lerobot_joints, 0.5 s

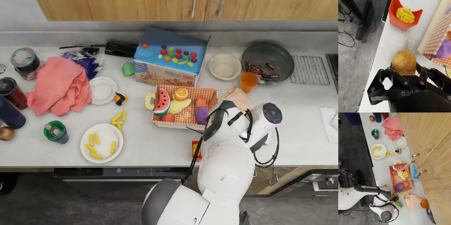R joints -27 28 -2 -109 22 137 20, 575 -279 40, 14 19 -97, 89 40 21, 77. Camera 157 -56 1073, 46 2 -89, 4 -100 0
{"j1.pos": -27.5, "j2.pos": 28.5, "j3.pos": -2.3, "j4.pos": -108.5, "j5.pos": 21.8, "j6.pos": 136.7, "j7.pos": 20.0, "grip.pos": 87}

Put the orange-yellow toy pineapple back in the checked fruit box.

{"j1.pos": -27.8, "j2.pos": 27.3, "j3.pos": -2.6, "j4.pos": -108.5, "j5.pos": 21.4, "j6.pos": 135.2, "j7.pos": 19.5, "grip.pos": 37}
